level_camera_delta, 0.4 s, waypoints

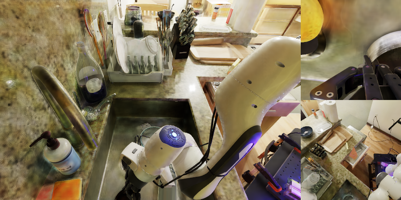R -79 628 172, -42 90 -11, 23 -1 -97, 7. Camera 494, 1 68 73, 100 -2 0

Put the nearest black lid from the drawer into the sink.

R497501492501498502493
